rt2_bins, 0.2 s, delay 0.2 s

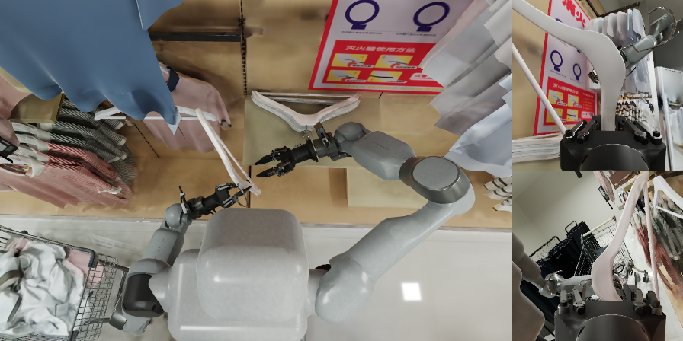R 375 -38 263, -28 93 -26, 84 10 -54, 64. L 357 1 151, 37 -88 31, -92 -39 -1, 24. Camera -9 -47 1312, 34 2 -94, 2 -100 -1

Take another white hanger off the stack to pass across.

0 128 128 128 128 128 128 71 118 152 145 120 132 155 255
